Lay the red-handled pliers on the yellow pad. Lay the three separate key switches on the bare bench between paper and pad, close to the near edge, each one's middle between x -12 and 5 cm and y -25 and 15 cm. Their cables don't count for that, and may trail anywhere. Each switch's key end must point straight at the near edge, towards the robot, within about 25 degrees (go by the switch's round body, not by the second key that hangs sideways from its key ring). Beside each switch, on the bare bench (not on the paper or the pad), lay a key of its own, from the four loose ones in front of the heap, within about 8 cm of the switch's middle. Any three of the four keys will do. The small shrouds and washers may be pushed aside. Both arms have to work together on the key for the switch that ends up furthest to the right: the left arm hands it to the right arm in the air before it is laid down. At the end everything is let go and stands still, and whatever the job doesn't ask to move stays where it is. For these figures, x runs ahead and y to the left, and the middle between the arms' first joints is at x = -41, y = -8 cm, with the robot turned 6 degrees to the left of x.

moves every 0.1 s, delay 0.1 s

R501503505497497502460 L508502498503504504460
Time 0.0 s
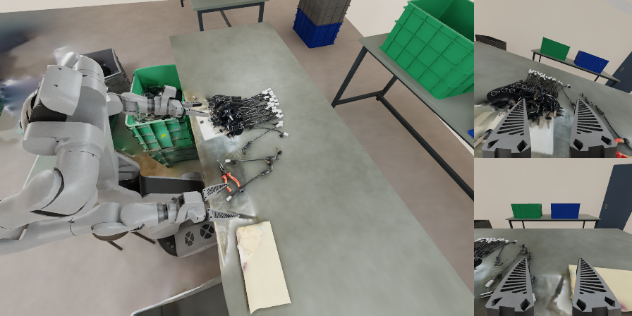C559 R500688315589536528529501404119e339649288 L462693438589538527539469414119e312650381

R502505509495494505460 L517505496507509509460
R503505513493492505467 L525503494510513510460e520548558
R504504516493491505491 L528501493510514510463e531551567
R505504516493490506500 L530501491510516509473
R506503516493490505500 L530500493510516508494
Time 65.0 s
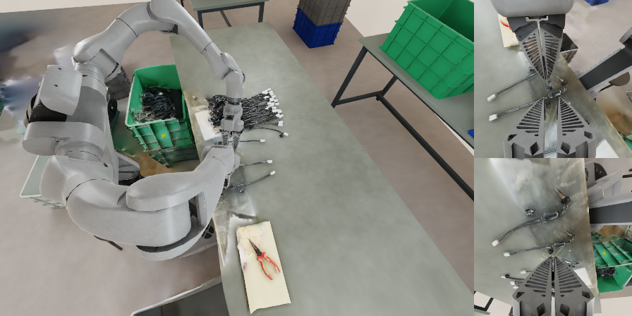C559 R494710365503588547400500506003e474583261 L494710389493591458403503522031e438581452

R505508472503490502498e484523469 L493504531509511491500e485491512
R506509472503490502498e484529469 L492504529509512490500e484492513
R505514469503490502498 L491505529510512491500
R503515469504490502498 L491505530511513491500
R504513471505490501498e483530478 L493504529511513492500
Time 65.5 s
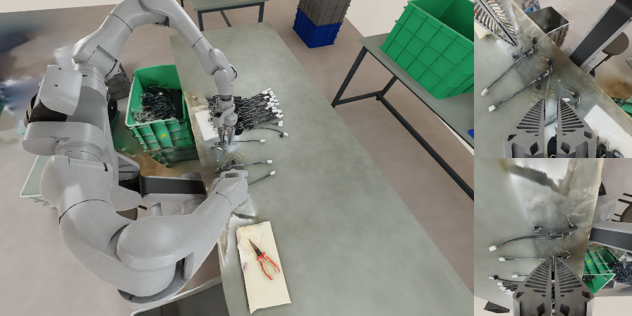C559 R497715351492586551401499486003e467592249 L489714403499597474410511542031e432577456

R504513471505490501498e483535480 L492503528510513493500
R503515474505492502498 L492504529511513493500e488494507
R503518476504492502498 L492504528511513493500e488495507
R501521481503493501498e497526497 L490505529511513494500
R499524486503495501498e499526498 L492504529511513495500
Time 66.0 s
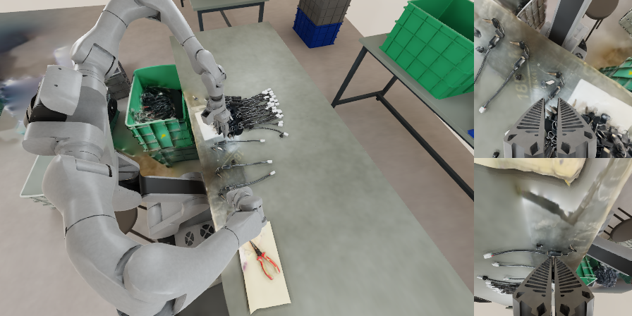C559 R500722337482582554405501468003e463603243 L484717418507600494424509565031e427573458

R494518491502499502498 L498501516507507496500
R495512496 L498502513506506497500
R498508499 L496505518508509497500
R498508499 L496505517507508497500
R499505500 L500502509504505498500
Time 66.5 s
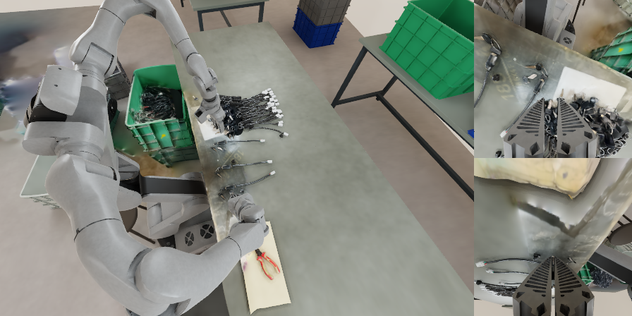C559 R500729334480581555406500466003e462610243 L480720428512599506436503577031e426571458

R499503501 L501502507504504498500
R499503501 L500503509504504498500
R499502501 L499503508504504499500e500503502
R499502501 L500502507503504499500
Re500506500 L499503505502503499500
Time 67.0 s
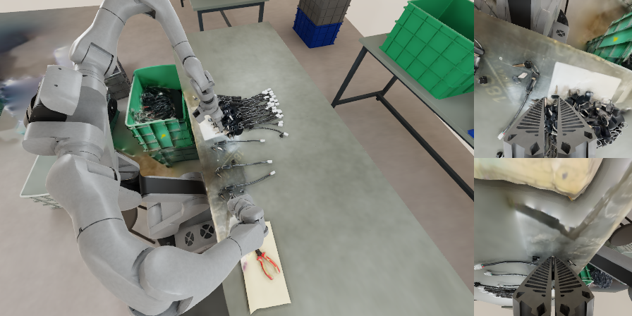C559 R499731334480581555406500466003e463610243 L480721432514598512442498581031e427571457

R500501501e499506500 L498503505502502499500
R497504499 L500502505503502499500
R497503499 L500502505503503499500
R499502499 L499503505502503499500
L500502503
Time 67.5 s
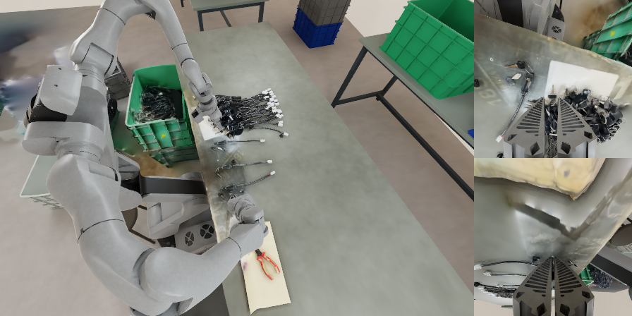C559 R499731334480581555406500466003e463612243 L478723435516597516445495584031e427571457

L502500501
L503499500
L503499500
L503499500
L503499500e498503503
L502499500e498503503
hold
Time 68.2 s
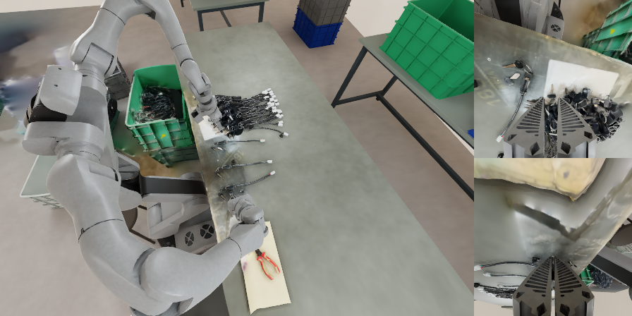C559 R499732334480581555406500466003e463612243 L479723435517597516446495584031e427572457

hold
hold
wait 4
R500500500500499500521
R500500500500499500521
R499500500500500501515
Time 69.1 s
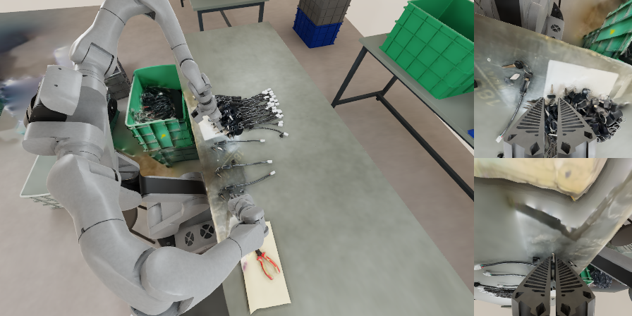C559 R500731334480581555406501465014e463612243 L479723435517597516446495584031e427572458

R499500500
hold
hold
hold
R500485500499500500500
R501470499
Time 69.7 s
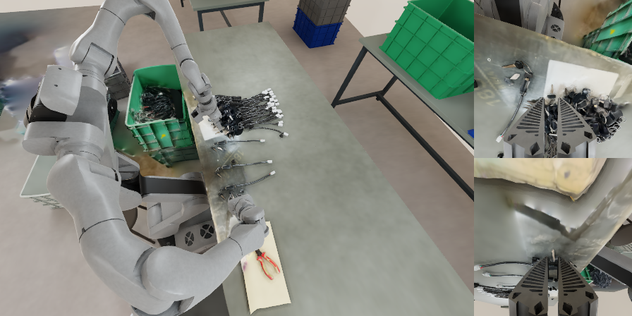C559 R499731334479581555406500465022e463611243 L479723435517597516446495584031e427573458

R506466495495500498500 L502509502
R509468492492501496500 L503517503
R512474489488500494500 L503520503
R515479486485500493500 L503520503
R514483485485499494500 L503515503e506515503
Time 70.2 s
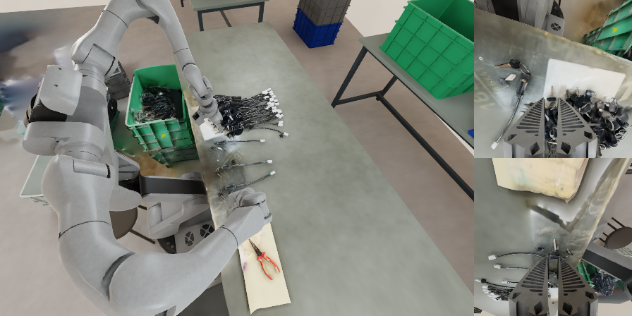C559 R502716331484588544406500466022e460603242 L479729436517597516446495584031e430576458

R510487487487499495500 L502509502e502511504
R508489490490500496500 L499507502
R506493495495500497500 L500504501
R505494497495500498500 L501502501
R505494496494500498500 L502502501
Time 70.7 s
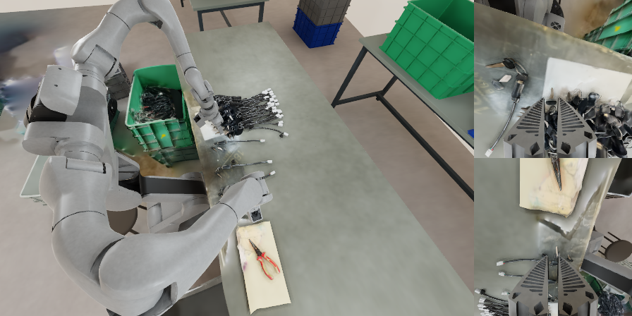C559 R506711326489596527406500465022e464593246 L480733436516597516446495584031e431580458

R505494495495500497500e503494504 L502502501
R504495496496500498500e502496503 L502502501
R504496496496500498500 L502502500
R504497495496500498500 L502502500
R503496496496500498500 L502501501
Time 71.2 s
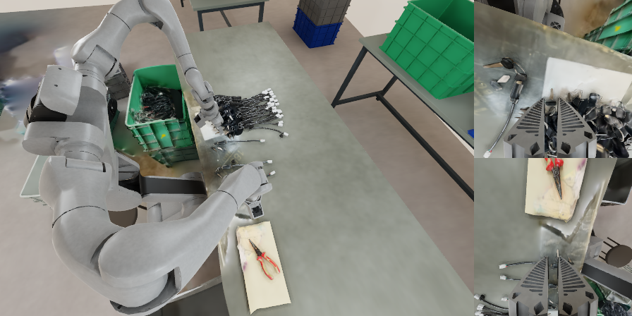C559 R508709324492598520406500465022e466590248 L480734437516597516446495584031e432581458

R504495497497500499500 L503501501
R503497498 L502501501
R502499499 L502501501
L502500501
hold
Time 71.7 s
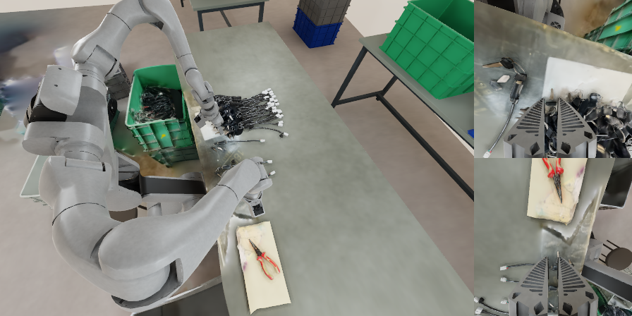C559 R509708323493598516406500465022e467588250 L480734437516597516446495584031e432581458

hold
hold
L502500501
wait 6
L502500501500500500469
L502500501500500500469
L500501501500500500476
L499501500500500500476
L499501500500500500476
L496476494
L492452489
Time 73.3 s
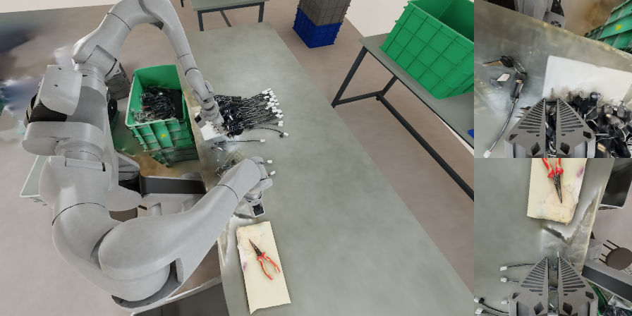C559 R509708323493598516406500465022e467588250 L480732437516597516446495584024e431580458

L498464492
L503486497
L500497500
hold
hold
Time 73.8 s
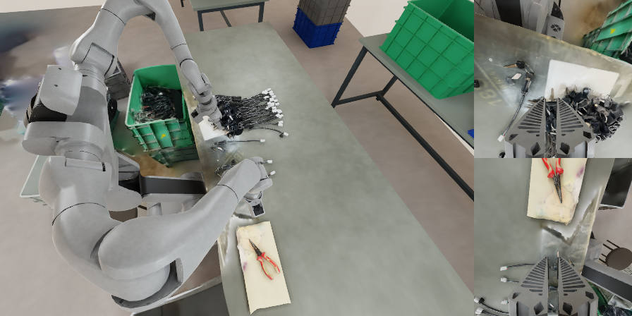C559 R509708323493598516406500465022e467588250 L479722434517597516446495584024e426573459

hold
hold
hold
L503497485500505501490
L506494470500510501490
L504496473500510501490
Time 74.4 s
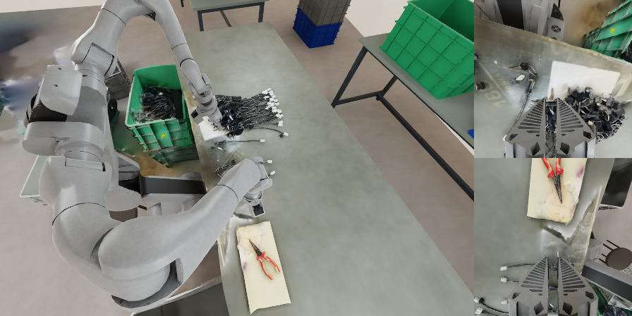C559 R509708323493598516406500465022e467588250 L480721430517597515450496587024e428572457

L502498473500511502490
L504498467499513502490
L506499465500514501490
L504501479500508500490
L504502478500508500490e510504492
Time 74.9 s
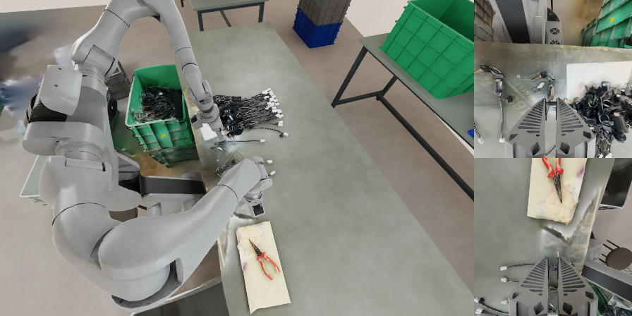C559 R509708323493598516406500465022e467588250 L483719415518598511468495595024e434571450

L507501470500511500490
L507502465500514501490
L504502479500509500490
L505502478500509500490
L507501470500511500490
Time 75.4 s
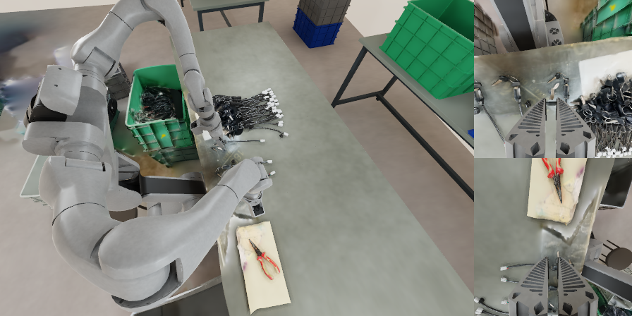C559 R509708323493598516406500465022e467588250 L485719402519598507485495599024e439572444

L508502464500514500490
L505502478500509500490e509506491
L505503478500509499490e508507491
L507503470500511499490
L507503463500513499490
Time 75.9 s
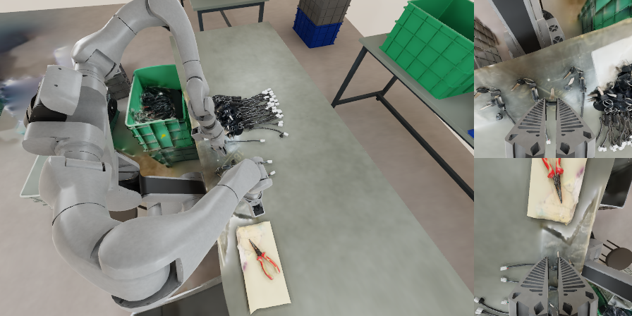C559 R509708323493598516406500465022e467588250 L489719386521598503505496600024e445574436

L504503478500509500490
L504508479500509500490
L507511471500512499490
L506513468500512499490
L503509480500508499490e508512490
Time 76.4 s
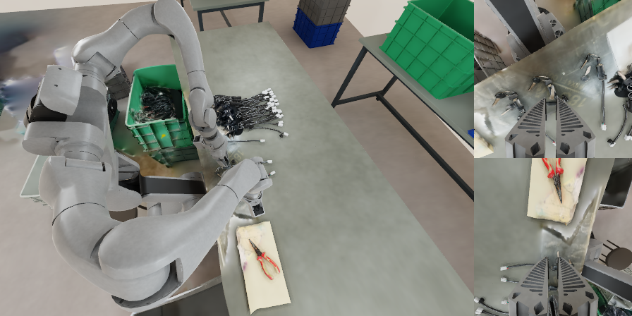C559 R509708323493598516406500465022e467588250 L491721373522598500522495598024e449576428

L501512487500505500490e507514495
L502516491500504500490
L502515490500504499490
L501513492500504500490
L502511493
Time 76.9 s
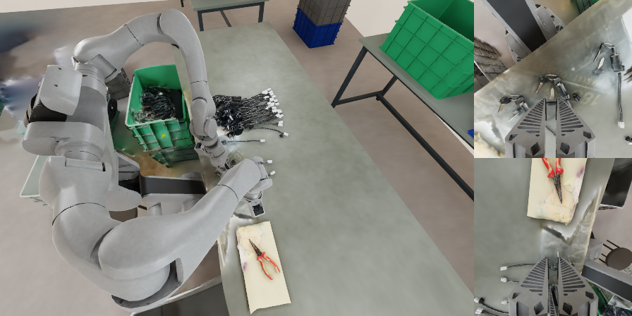C559 R509708323494598516406500465022e467588250 L492727367522597498530495595024e452582423

L501509495500502500490
L500506497
L501506499
L501506499
L501507499
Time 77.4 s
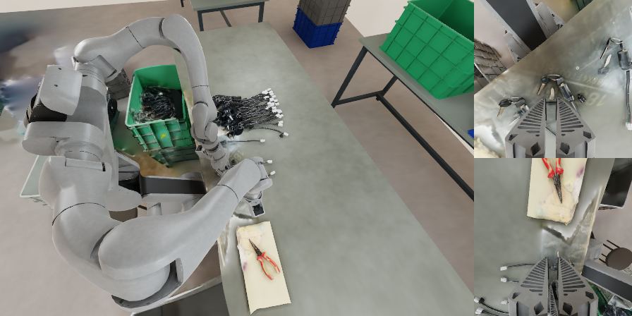C559 R509708323494598516406500465022e467588250 L492730366522598498532495595024e454585421

L502507499
L502507499
L502504499
L502502499
L502501499
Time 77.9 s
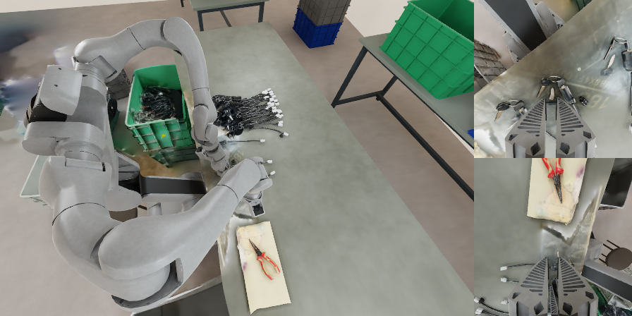C559 R509708323494598516406500465022e467588250 L492733366522598498532495595024e454586421

L502501499
L502501499
L502501499
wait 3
L500500500500501500514
L500500500500501500512
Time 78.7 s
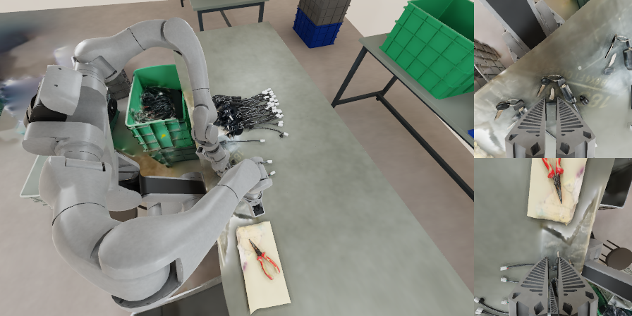C559 R509708323494598516406500465022e467588250 L493733365522597497533495594024e454586421

L499500501500500500511
hold
hold
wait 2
L501482502
L501464503
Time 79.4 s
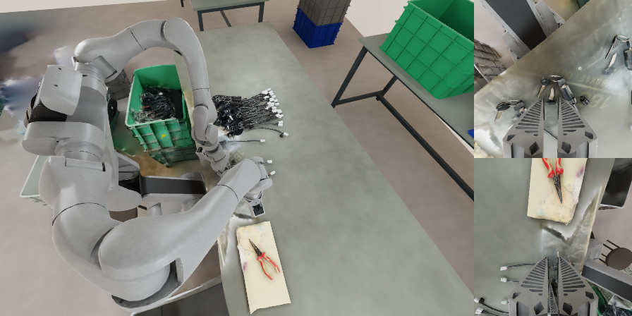C559 R509708323494598516406500465022e467588250 L493732365522597497533495594034e453585422

L501452511
L501450520
L502449526
L503450529e473472532
L502469517e483486522
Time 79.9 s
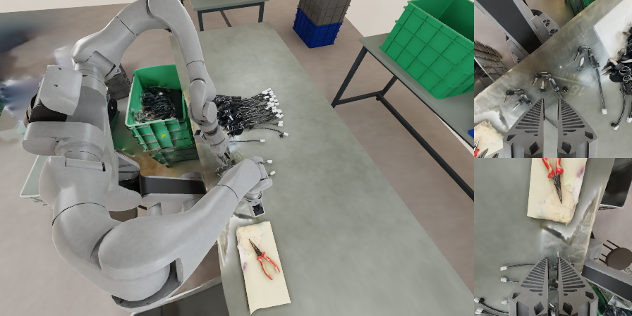C559 R509708323494598516406500465022e467588250 L493707375523597497533495594034e445570430

L500490506
L497499499
L497499499
L498499499
hold
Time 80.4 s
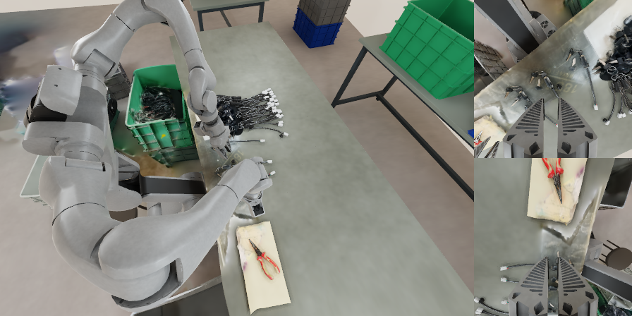C559 R509708323494598516406500465022e467588250 L493704377523597497533495594034e442567434

hold
hold
hold
hold
hold
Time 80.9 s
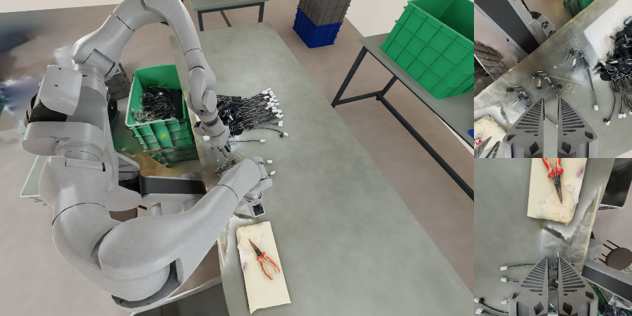C559 R509708323494598516406500465022e467588250 L493704377522597497533495594034e442567435

hold
hold
hold
hold
hold
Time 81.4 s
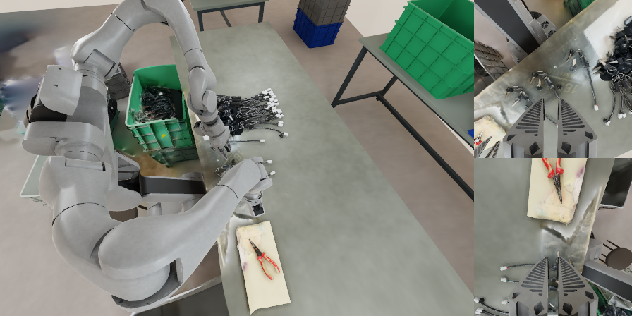C559 R509708323494598516406500465022e467588250 L493704377522597497533495594034e442567434

hold
hold
hold
hold
hold
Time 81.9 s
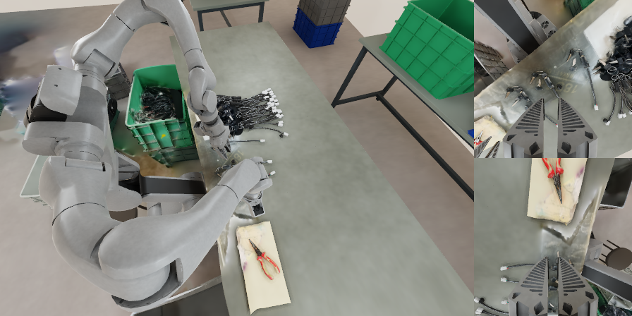C559 R509708323494598516406500465022e467588250 L493704377522597497533495594034e442567434

done
